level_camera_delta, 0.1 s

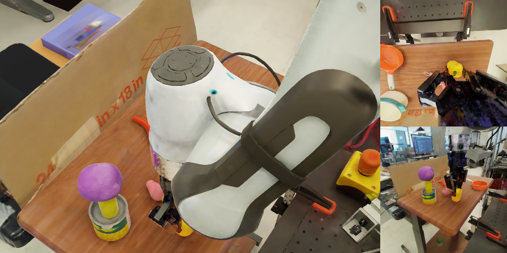R -10 687 371, 0 100 0, -59 0 -81, 42. Camera 743, 0 77 63, 100 0 0

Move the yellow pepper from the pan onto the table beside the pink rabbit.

R493506501500502499460
